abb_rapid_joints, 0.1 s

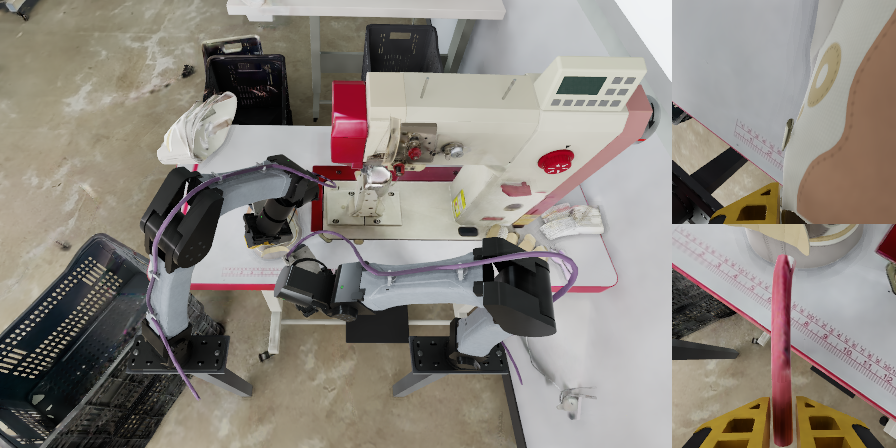R joints 79 91 55 -28 22 39, 128 30 94, 45 33 -83, 58 -82 -1, 10. L joints -39 119 85 -81 -15 -65, 249 158 64, -14 45 -88, 34 -82 -47, 11. Camera -157 -19 862, 50 -2 -86, 0 -100 2
T_ROB_R: MoveAbsJ [79.1,91.4,55.4,-28.3,22.2,39.0], vmax, fine, tool0;
T_ROB_R: g_MoveTo 9.9;
T_ROB_L: MoveAbsJ [-39.5,118.6,85.4,-80.8,-14.8,-64.9], vmax, fine, tool0;
T_ROB_L: g_MoveTo 10.6;

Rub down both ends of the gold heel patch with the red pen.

T_ROB_R: MoveAbsJ [79.5,94.6,57.0,-26.8,23.5,39.5], vmax, fine, tool0;
T_ROB_R: g_MoveTo 0.0;
T_ROB_L: g_MoveTo 0.0;
